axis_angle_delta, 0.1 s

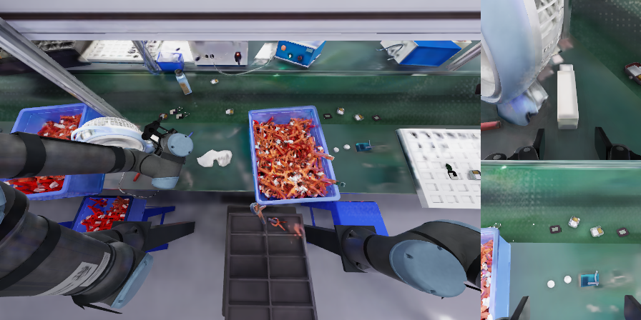R 371 -537 437, 49 -1 -87, 1 -100 2, 88. L 451 405 62, 41 66 -63, 88 -47 8, 52. Camera 117 2 648, 37 1 -93, 2 -100 -1

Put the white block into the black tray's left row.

left position: 0.9 1.2 -1.1; rotation: -0.99 0.11 -0.01 0.1; gripper: 3.7
